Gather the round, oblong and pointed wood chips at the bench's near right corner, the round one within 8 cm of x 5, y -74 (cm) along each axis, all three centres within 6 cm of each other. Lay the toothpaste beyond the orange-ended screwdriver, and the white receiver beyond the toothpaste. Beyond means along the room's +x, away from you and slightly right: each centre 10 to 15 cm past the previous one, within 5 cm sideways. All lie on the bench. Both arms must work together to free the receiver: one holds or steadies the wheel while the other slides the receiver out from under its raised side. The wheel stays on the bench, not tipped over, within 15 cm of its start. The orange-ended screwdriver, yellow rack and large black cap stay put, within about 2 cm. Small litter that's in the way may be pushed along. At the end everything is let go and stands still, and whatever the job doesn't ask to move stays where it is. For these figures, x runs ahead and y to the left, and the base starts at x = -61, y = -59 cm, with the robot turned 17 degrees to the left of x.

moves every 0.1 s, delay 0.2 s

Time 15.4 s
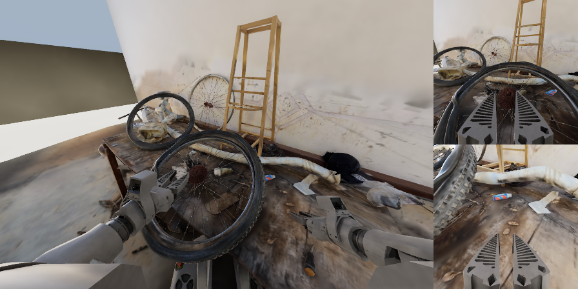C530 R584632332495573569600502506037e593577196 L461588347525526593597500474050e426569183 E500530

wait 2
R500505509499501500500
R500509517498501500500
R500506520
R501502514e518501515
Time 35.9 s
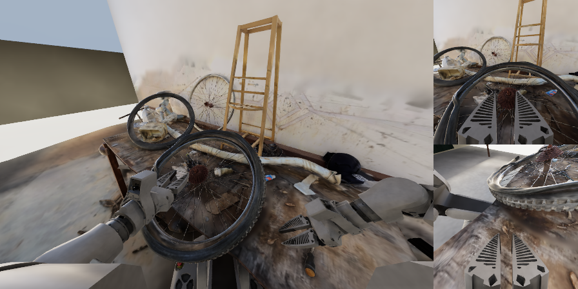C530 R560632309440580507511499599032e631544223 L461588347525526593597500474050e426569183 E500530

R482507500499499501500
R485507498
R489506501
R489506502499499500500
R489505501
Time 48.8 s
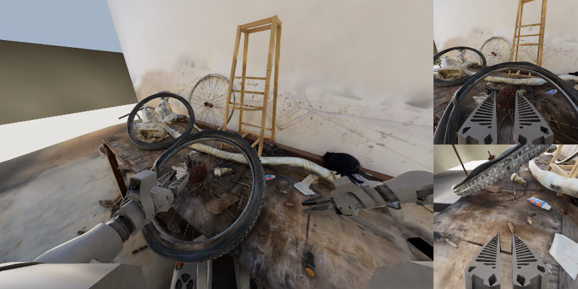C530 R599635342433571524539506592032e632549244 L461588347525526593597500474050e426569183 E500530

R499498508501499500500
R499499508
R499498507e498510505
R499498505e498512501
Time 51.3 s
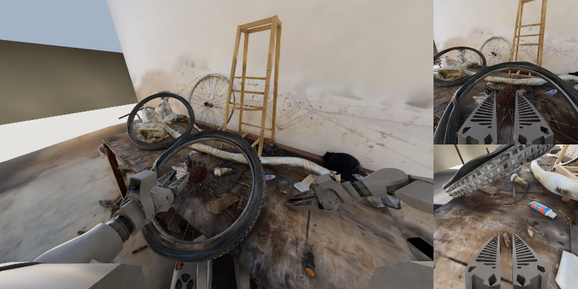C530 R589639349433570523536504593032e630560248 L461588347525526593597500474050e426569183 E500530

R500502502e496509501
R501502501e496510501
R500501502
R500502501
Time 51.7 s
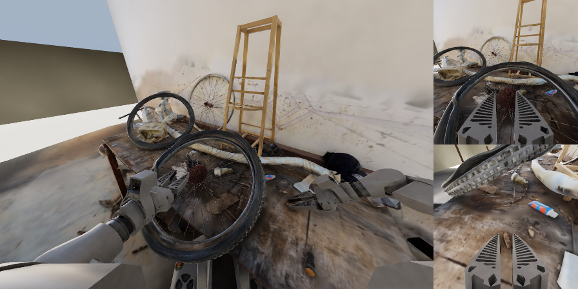C530 R589641349433570523536504593032e629561248 L461588347525526593597500474050e426569183 E500530

R501502500
R501502500
R501502500
R501502500
R501502500
R501502500
R501502500
R501502500
R501502500
R501502500
R501502500
R501502500
R502502499
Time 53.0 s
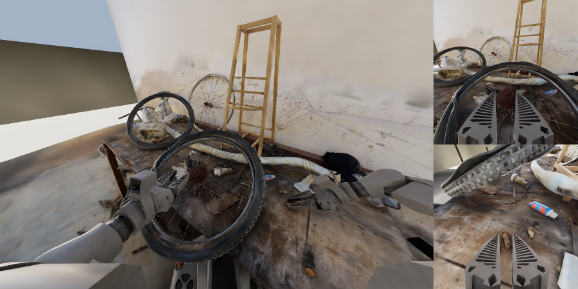C530 R589641350432570523536504593032e629563249 L461588347525526593597500474050e426569183 E500530

R502502499
R501502500499500500495
R501501500499500500495
R501501499500500500495
R501501498500500500495
R501502498500500500495
R501501498500500500495
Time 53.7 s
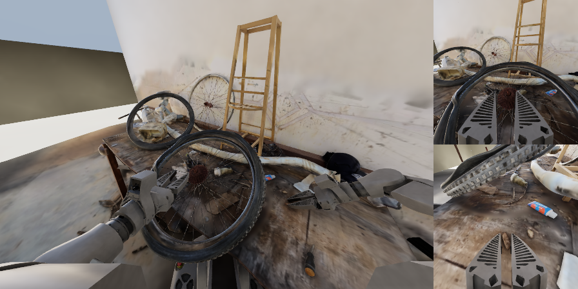C530 R589641350432570523536504593025e628563249 L461588347525526593597500474050e426569183 E500530

R501501499500500500495
R500501499499500500495
R500501499499500500495
R500501499500500500495
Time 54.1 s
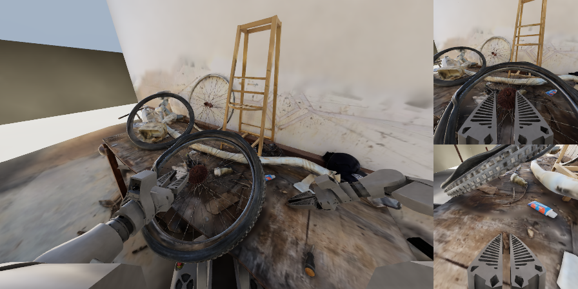C530 R589641350432570523536504593017e628563249 L461588347525526593597500474050e426569183 E500530

R500501499500500500495
R500501499500500500495
R500501499500500500509
R503491498
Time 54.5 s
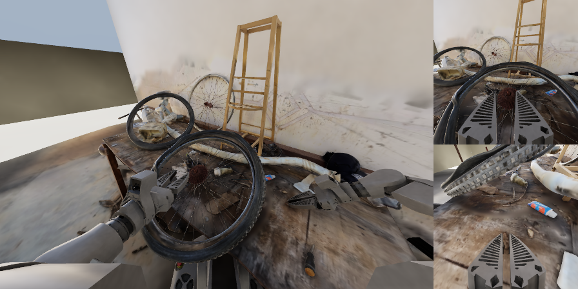C530 R589641350432570523536504593016e629562249 L461588347525526593597500474050e426569183 E500530

R507482497
R517474492
R527471487
R518485490
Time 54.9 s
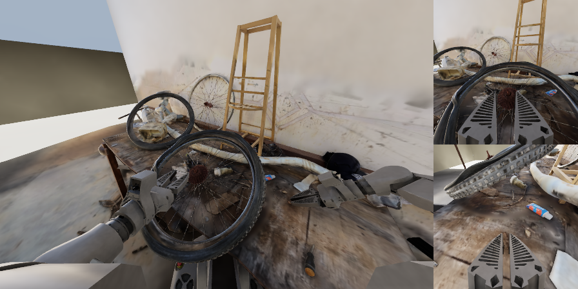C530 R592635350433570524536503593016e629561248 L461588347525526593597500474050e426569183 E500530

R505499496
hold
hold
R500498502
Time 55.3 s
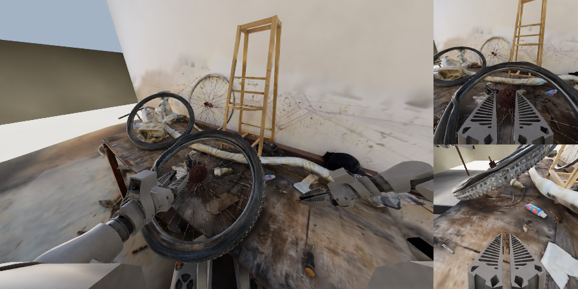C530 R597630347433570523536504593016e630559246 L461588347525526593597500474050e426569183 E500530

R500498502
R500498502
R499498501
hold
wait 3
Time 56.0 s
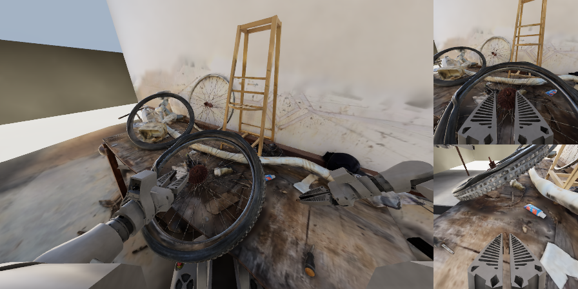C530 R598629347432570523536504593016e630559246 L461588347525526593597500474050e426569183 E500530

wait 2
R502500486500503500500
R503500471500505500500
R501510467497505500500
R501510466497506501500e497492461
R503505464499509501500e494488453
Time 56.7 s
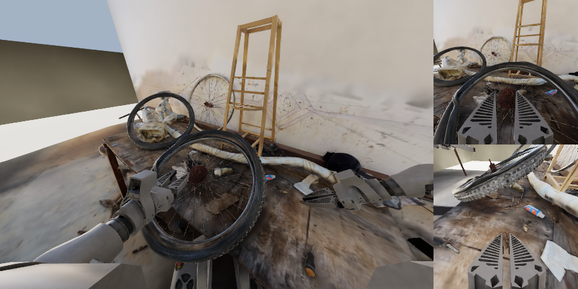C530 R598628340434570527541503591016e628559235 L461588347525526593597500474050e426569183 E500530

R501510454497509501500
R501509467497506500500
R502506471499507500500
R503503468500510500500e486482455
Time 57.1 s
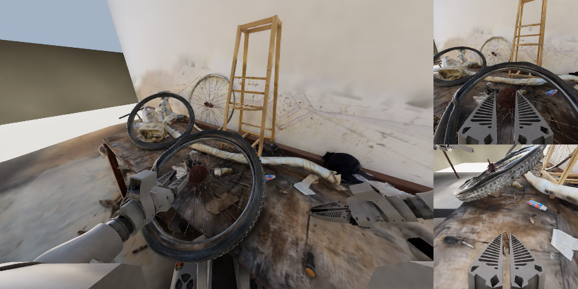C530 R599628329436569534549503587016e626557220 L461588347525526593597500474050e426569183 E500530

R504505461499513501500e481477449
R501506469498508501500
R502503471499508501500
R504501469500511500500
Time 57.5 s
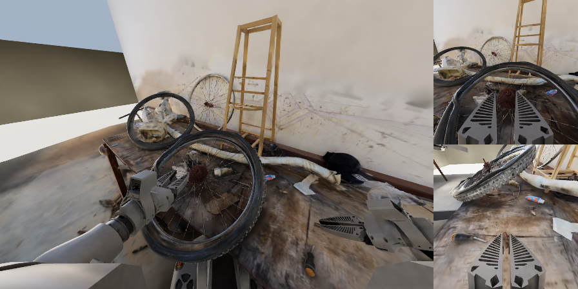C530 R601629318441569542561503579016e620552203 L461588347525526593597500474050e426569183 E500530

R504502463500513500500e467482457
R505502462500513500500e462483459
R504502462500513500500
R504503464500513500500
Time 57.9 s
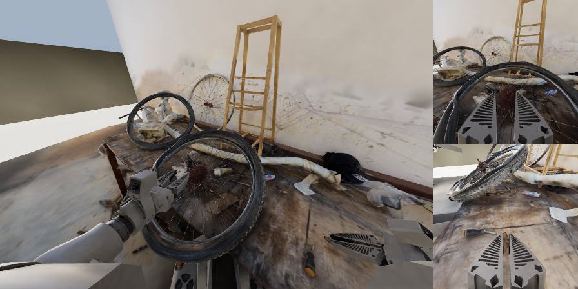C530 R602629305448569551572504569016e609547189 L461588347525526593597500474050e426569183 E500530

R504503463500513501500
R504503462500513500500e445498476
R505503462500513500500e441501480
R502500480501509501500
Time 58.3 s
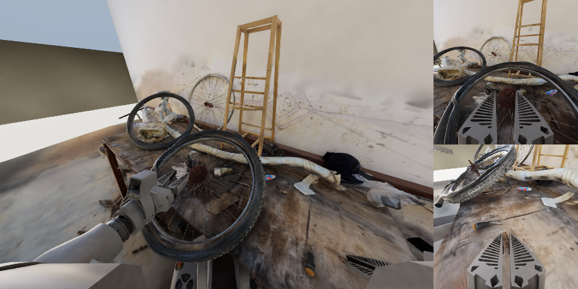C530 R604630291458568559583504555016e593542176 L461588347525526593597500474050e426569183 E500530

R502501480501508500500
R502503470501509500500
R504504463500511500500e451500495
R504504474500508500500e464505499
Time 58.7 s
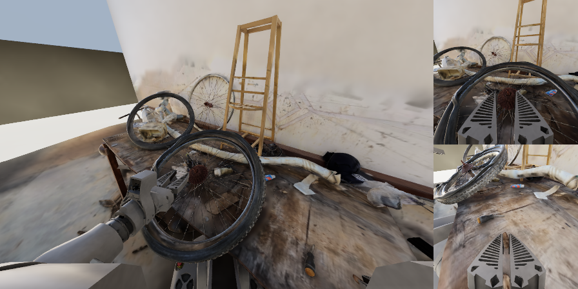C530 R605630280466568565590504543016e576541170 L461588347525526593597500474050e426569183 E500530

R503503480501507500500
R502505477501506500500
R502506476500506500500
R502506479500505500500
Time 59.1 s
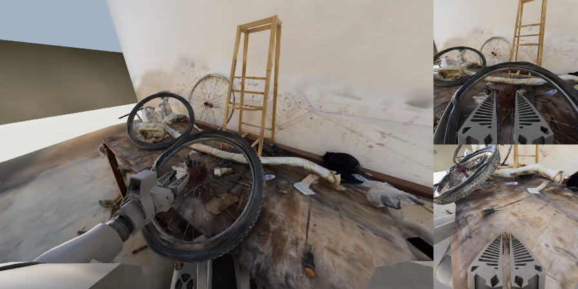C530 R607632269473567569594504533016e563541169 L461588347525526593597500474050e426569183 E500530

R501504484500503500500
R500505488499502500500
R499507491499502500500e498494499
R500507492e500494499
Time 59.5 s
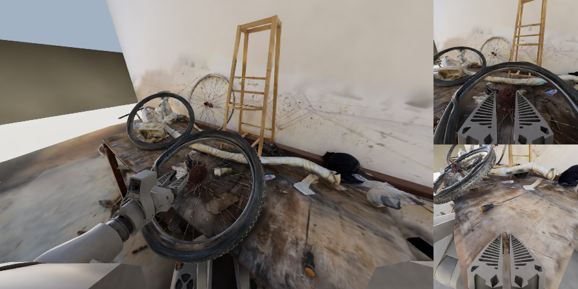C530 R608633262478567571596504527016e557540169 L461588347525526593597500474050e426569183 E500530

R501505493500501500500
R500504495
R500504496
R499504496500501500500
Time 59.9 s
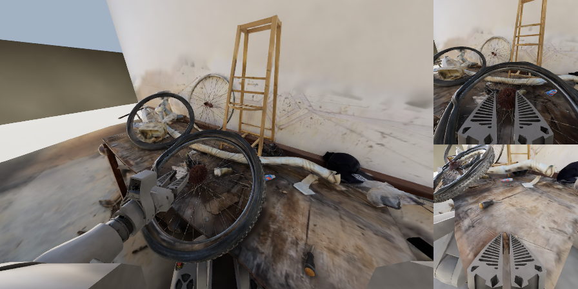C530 R608635259479567571597504525016e556539169 L461588347525526593597500474050e426569183 E500530

R499504497
R500504498
R499503499
R498502501e502497499
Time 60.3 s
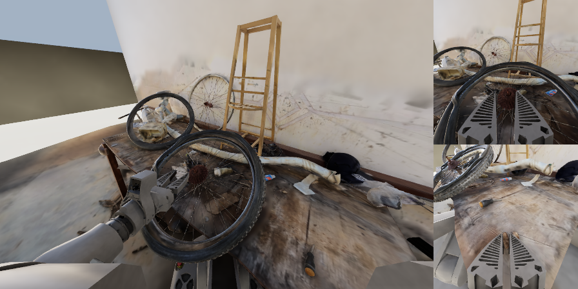C530 R608636257480568571597504523016e555539169 L461588347525526593597500474050e426569183 E500530

R498501501e502496499
hold
hold
hold
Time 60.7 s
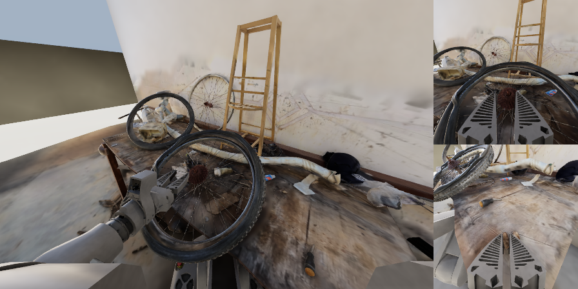C530 R608637257480567571597504524016e556538169 L461588347525526593597500474050e426569183 E500530

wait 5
R501500500500501500517
R500500500500501500517
R500498500500500500510
R500497501
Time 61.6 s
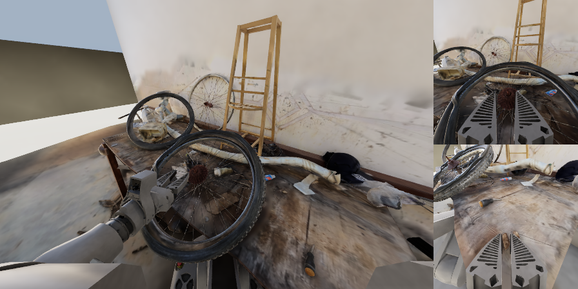C530 R608637257480567571597504523027e556538169 L461588347525526593597500474050e426569183 E500530

R499489508
R498483515500498500500
R496485523500497500500
R495489530500496500500
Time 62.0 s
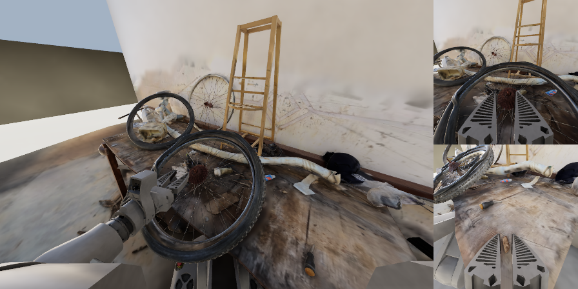C530 R607634259480567571597504524032e556537169 L461588347525526593597500474050e426569183 E500530

R495491528499497500500
R495493529499496500500e510512502
R494494533500495500500e513519503
R493495538501495500500
